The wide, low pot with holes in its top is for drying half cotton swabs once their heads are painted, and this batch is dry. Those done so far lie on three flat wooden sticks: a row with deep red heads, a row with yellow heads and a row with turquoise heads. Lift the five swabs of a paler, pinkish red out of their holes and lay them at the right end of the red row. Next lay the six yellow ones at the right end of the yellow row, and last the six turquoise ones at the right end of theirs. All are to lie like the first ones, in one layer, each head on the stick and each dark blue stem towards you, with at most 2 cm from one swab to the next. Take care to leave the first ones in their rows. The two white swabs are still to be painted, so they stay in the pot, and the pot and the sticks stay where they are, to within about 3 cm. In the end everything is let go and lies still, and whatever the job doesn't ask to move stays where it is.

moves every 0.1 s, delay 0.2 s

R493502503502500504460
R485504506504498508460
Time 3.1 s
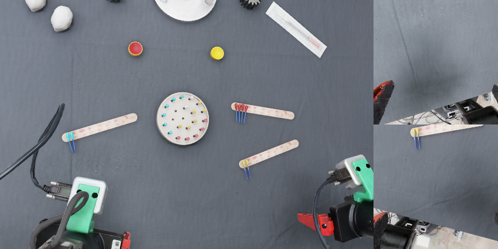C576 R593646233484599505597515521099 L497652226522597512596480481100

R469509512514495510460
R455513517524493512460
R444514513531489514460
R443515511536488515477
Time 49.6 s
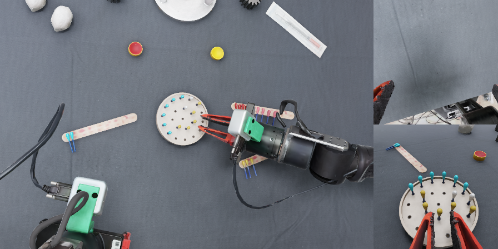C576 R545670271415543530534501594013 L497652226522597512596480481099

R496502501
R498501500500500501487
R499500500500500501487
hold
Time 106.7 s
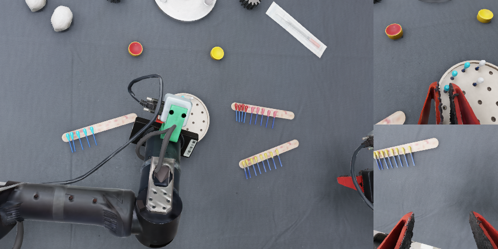C576 R611652245481598506597517517049 L528671276517565574597501476013

L501500500500500499487
hold
hold
hold
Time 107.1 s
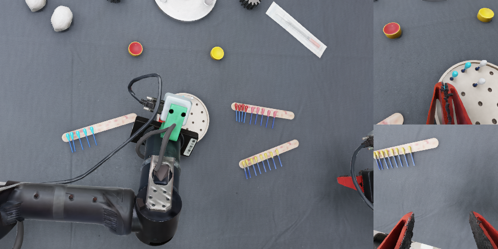C576 R611652245481598506597517517049 L529671277518565574597500476004

hold
L501498499
L502496499
L501494500
L502491500
L501490501
L499490502
L499487502
L499483502
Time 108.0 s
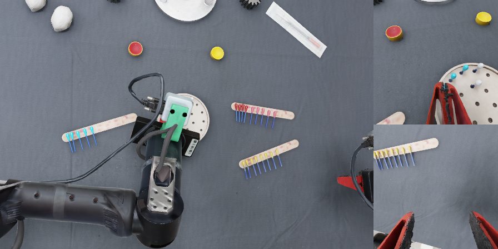C576 R611652245481598506597517517049 L529669276518565574597500477004

L492477499493499498496
L484472497486497497496
L468477501476489501496
L458489499467482504496
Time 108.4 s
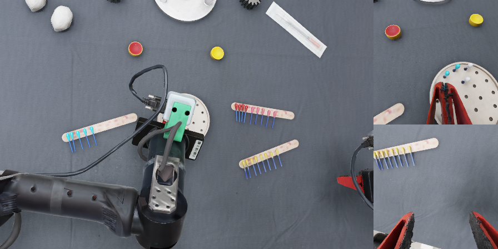C576 R611652245481598506597517517049 L528663274520571567597494477004

L459492501465480507496
L464495500464480507496
L466497499463480505496
L463500498463480504496
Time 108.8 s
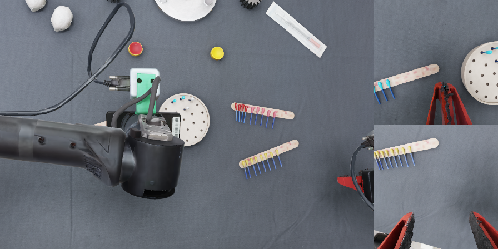C576 R611652245481598506597517517049 L514661270504596527600494504004

L466510498467482504496
L471519496470484503496
L485523495480490501496
L497525497490494501496
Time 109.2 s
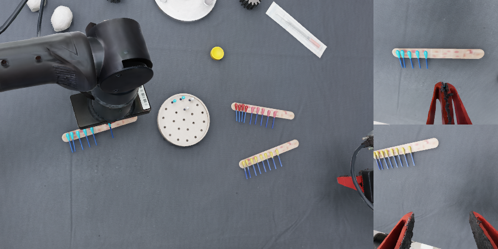C576 R611652245481598506597517517049 L500663268500597476595507530004

L504517498496499500496
L504512499
L502505500
hold
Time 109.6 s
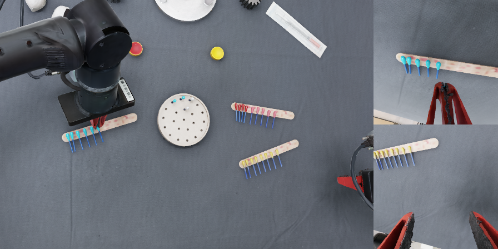C576 R611652245481598506597517517049 L498671267501593463592513536004

hold
hold
L501504500
L501509499
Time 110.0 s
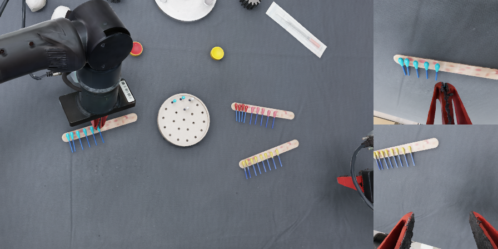C576 R611652245481598506597517517049 L498672267501593463593513535004

L501511499
L501511499
L501507499
L501504499
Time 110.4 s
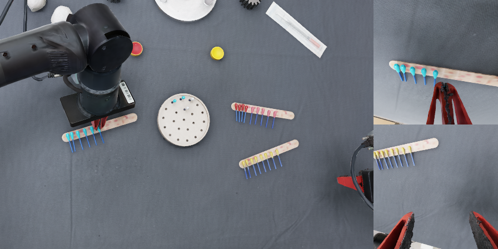C576 R611652245481598506597517517049 L498675267501593463593513535004

L501502500500500500514
L500501500500500500509
L500501500500500500505
hold
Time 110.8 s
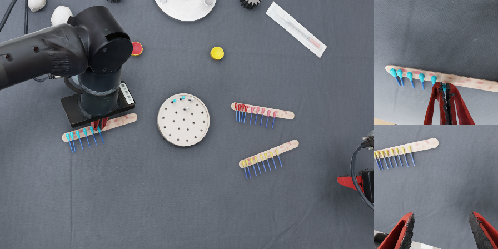C576 R611652245481598506597517517049 L498677267501593463593513535011

hold
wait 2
L499491500
L499483500
L504472503512506498500
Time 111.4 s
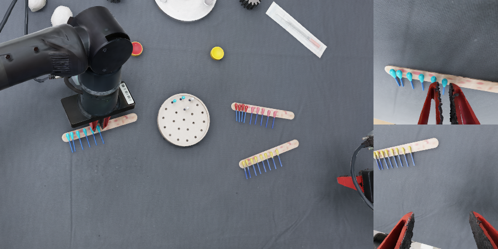C576 R611652245481598506597517517049 L498677267501593463593513535013

L508464507524512497500
L518471507531518495500
L525482506534521495500
L530490503534522495500
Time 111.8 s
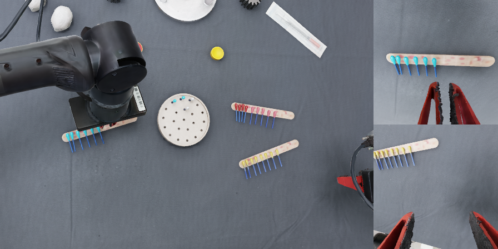C576 R611652245481598506597517517049 L502667268500599484597504525013

L530495500534522495500
L529498500534521496500
L530500498533521496500
L535503500531520495500
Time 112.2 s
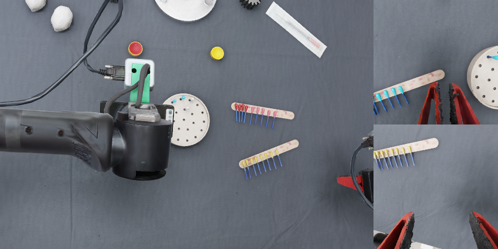C576 R611652245481598506597517517049 L515662273509593536599493492013

L539507501528519495500
L527515503517512496500
L515521504507505498500
L504515507503502500500
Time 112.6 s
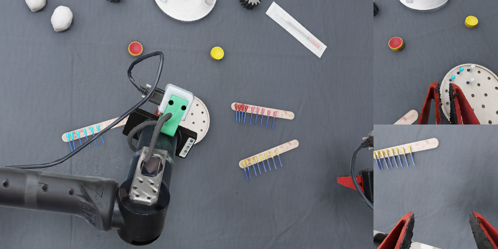C576 R611652245481598506597517517049 L528662276528568568593499463013

L502509504
L501504502
hold
hold
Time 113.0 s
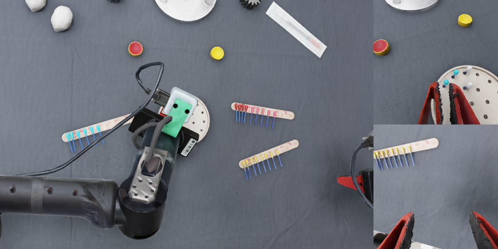C576 R611652245481598506597517517049 L530667278531565570591500460013

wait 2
L502503502
L504507503
L504509504
L504509504
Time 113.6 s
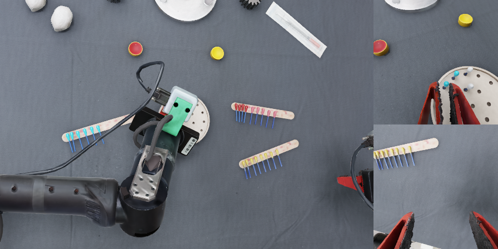C576 R611652245481598506597517517049 L531668278531565570591500459013

L502506503
L501503502
L501501501500500500486
L500501500500500500486
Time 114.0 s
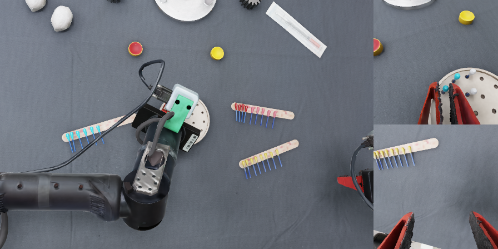C576 R611652245481598506597517517049 L532671280531565570591500459013

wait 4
L498498501
L496496501500499500496
L497493502
L499491501
L500490502
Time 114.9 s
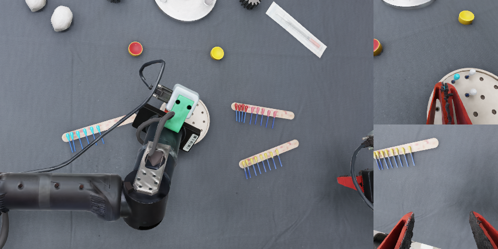C576 R611652245481598506597517517049 L532671280531565570591500459004

L500490501
L499486501
L499482502
L491476499492495501496
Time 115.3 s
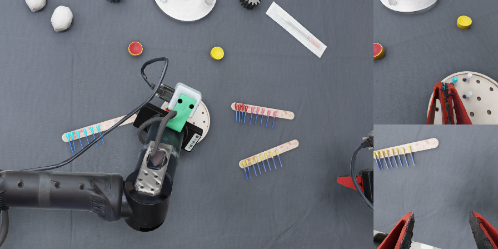C576 R611652245481598506597517517049 L533668280531565570591500459004

L481472496485490503496
L471476497476484504496
L463488495468479505496
L462492497466477507496
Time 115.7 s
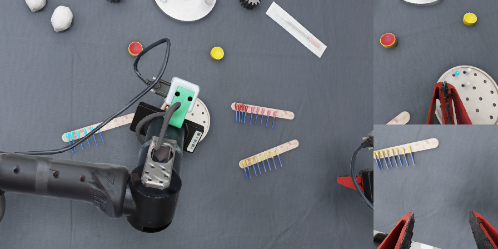C576 R611652245481598506597517517049 L528661276524578558595494469004

L465494498465477507496
L468497497465477506496
L467500496465477506496
L468510494467478506496
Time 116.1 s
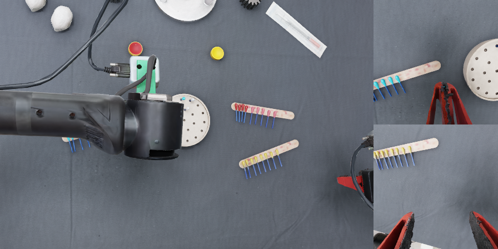C576 R611652245481598506597517517049 L513661271504599513600495504004

L470518493469480506496
L483523494479487504496
L496526497489493502496
L503518497495498500496
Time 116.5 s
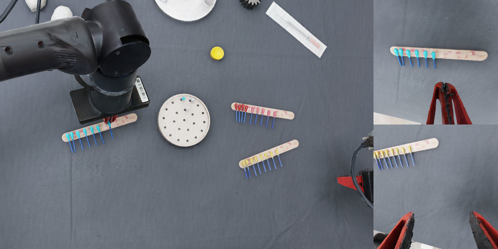C576 R611652245481598506597517517049 L501666269501595470594509532004

L503511499
L501504500
hold
hold
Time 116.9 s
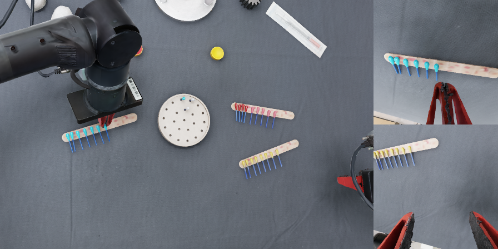C576 R611652245481598506597517517049 L501672268501593463593513535004

hold
L501505500
L500509500
L500511500
L500510500
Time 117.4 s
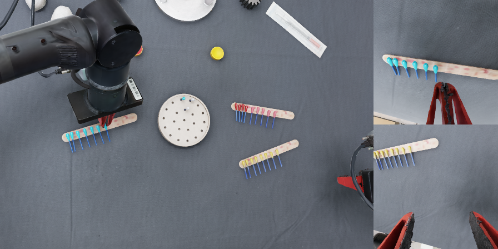C576 R611652245481598506597517517049 L501673268502593462593513535004

L501507500
L501505500
L500502500501500500514
L500501500501500500509
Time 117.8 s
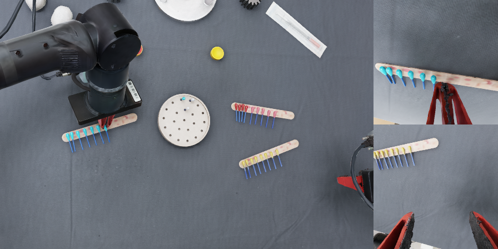C576 R611652245481598506597517517049 L501677268502593462593513535004

L499500500500500500505
hold
hold
hold
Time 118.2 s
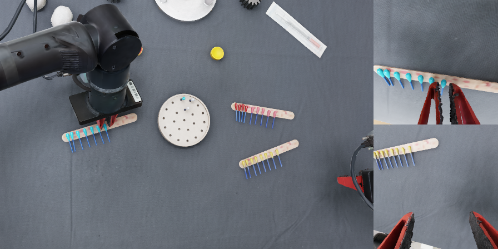C576 R611652245481598506597517517049 L501677268502593463593512535013

L498490500501501500500
L497480501501502499500
L503471506509517490500
L506467511517530482500
L512474513519535479500
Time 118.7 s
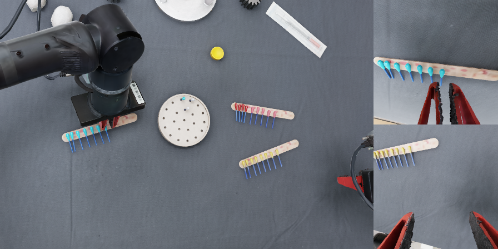C576 R611652245481598506597517517049 L503673267503593464596508528013

L513483514519534479500
L516491512518534479500
L515495510517534479500
L515497511517533479500
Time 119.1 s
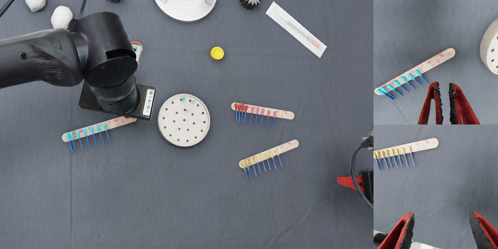C576 R611652245481598506597517517049 L510664272522597487591474468013

L514498510517533480500
L514499509516533480500
L515500510516533479500
L517500511516532479500
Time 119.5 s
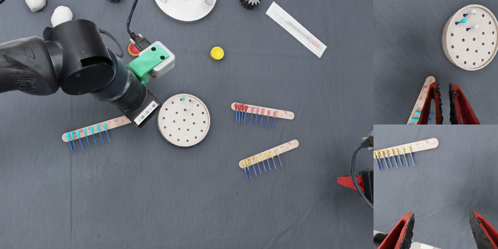C576 R611652245481598506597517517049 L517662276544590494557467424013

L520500510516532479500
L524502511516533479500
L530503511515534479500
L528510506510524485500
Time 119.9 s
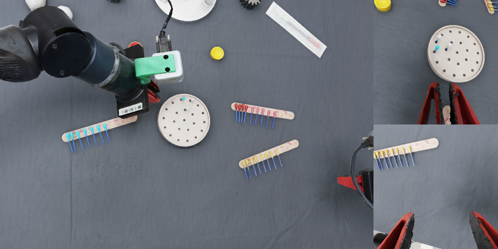C576 R611652245481598506597517517049 L523661280565575487501483402013

L525516501505514491500
L516514496502507496500
L510510498
L505504500
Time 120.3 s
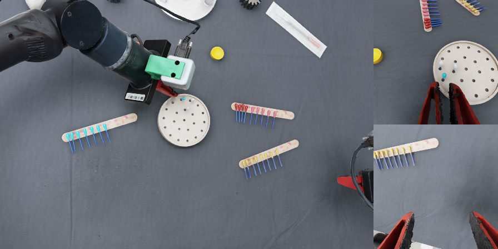C576 R611652245481598506597517517049 L532665283572565477469500405013

L501502500
hold
hold
L504504499
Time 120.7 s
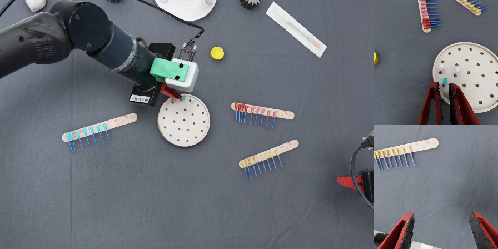C576 R611652245481598506597517517049 L534667283572564476468500405013

L507508498
L508510497
L507509497
L505506498
L503504499
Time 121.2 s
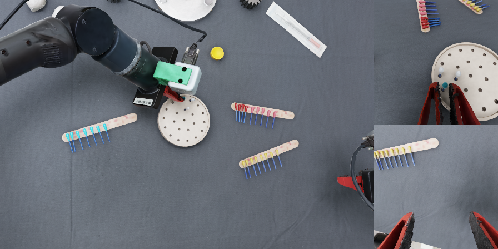C576 R611652245481598506597517517049 L536670282572564475468500405013

L502502500500500500486
L501502501500500500486
hold
hold
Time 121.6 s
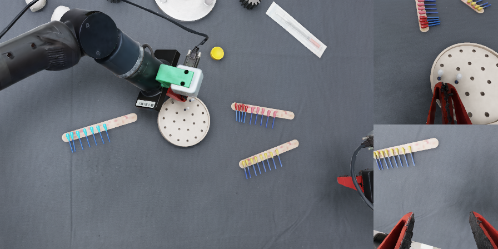C576 R611652245481598506597517517049 L537671281572564475468500405004

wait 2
L499498501
L499496502
L499493502
L498491501
L499489502
L499488501
L498485502
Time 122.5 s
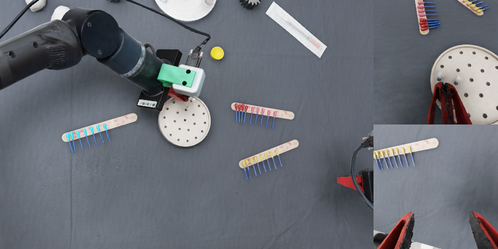C576 R611652245481598506597517517049 L538670281572564475467500405004

L498482502
L492476500496490506496
L486471498492481511496
L476478496490475515496
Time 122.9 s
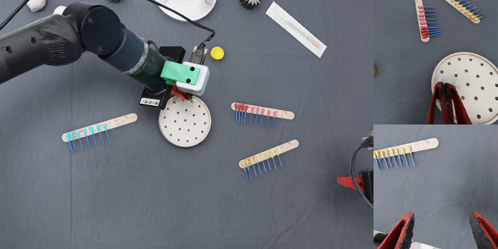C576 R611652245481598506597517517049 L538665281572565476471497404004

L470489495487469519496
L471496493485468520496
L474497492485469520496
L478497494486469520496
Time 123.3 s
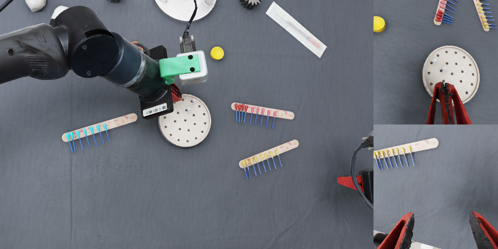C576 R611652245481598506597517517049 L530660279562578489515474404004

L481497494486469520496
L481498494485468520496
L480498495485468520496
L483498494485469520496
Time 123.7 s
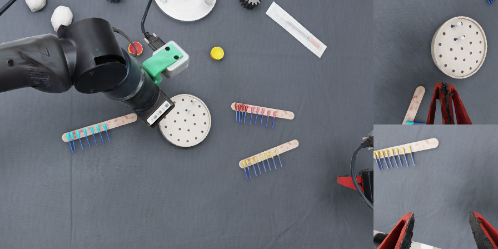C576 R611652245481598506597517517049 L520660276540591493566465433004

L483499493485469520496
L482501492484468519496
L481504491483468519496
L480510492483468520496
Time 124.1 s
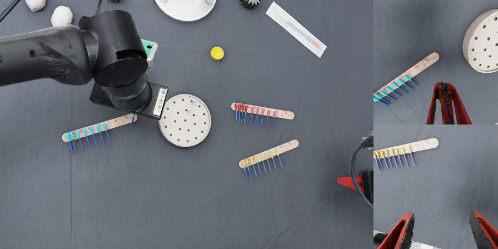C576 R611652245481598506597517517049 L512661272518597484596479481004

L481515491483468520496
L490521493488478514496
L498524497493488508496
L502517498496494503496
